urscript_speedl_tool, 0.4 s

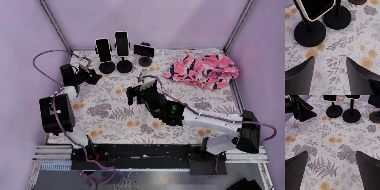R -53 670 421, -50 18 85, 86 14 48, 86. L -301 814 623, 56 30 77, 81 -1 -59, 56. Camera 955, -3 87 50, 100 3 0

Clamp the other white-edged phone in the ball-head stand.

speedl(in_tool([0.000, 0.000, 0.000, 0.00, 0.00, 0.00]), a=5) # right
rq_move(0) # right
speedl(in_tool([-0.007, 0.115, -0.069, 0.26, -0.19, -0.12]), a=5) # left
rq_move(90) # left
